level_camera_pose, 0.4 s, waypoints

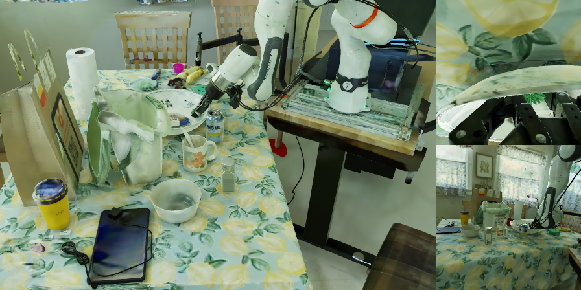R -83 790 1437, -57 81 11, -16 3 -99, 31. Camera 830, 0 55 84, 100 -1 0
R479698609443581511484503401031

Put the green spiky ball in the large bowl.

R478697607442581510483500401054
